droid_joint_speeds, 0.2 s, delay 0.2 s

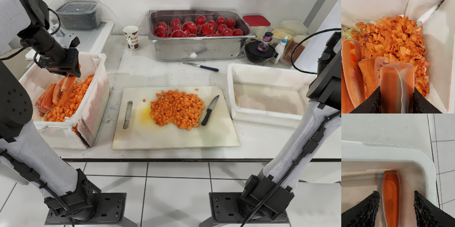R joints -38 134 120 -81 30 61, 292 -561 91, -37 -33 -87, -93 19 33, 45. L joints 16 100 93 -66 6 16, 376 318 185, 31 -2 -95, -3 -100 1, 28. Camera -82 -2 562, 61 -1 -79, -1 -100 1

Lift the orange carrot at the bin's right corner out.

[0.11, 0.00, -0.10, 0.02, 0.20, 0.01, 0.51, 0.01, -0.01, -0.19, 0.19, 0.00, 0.01, 1.00]
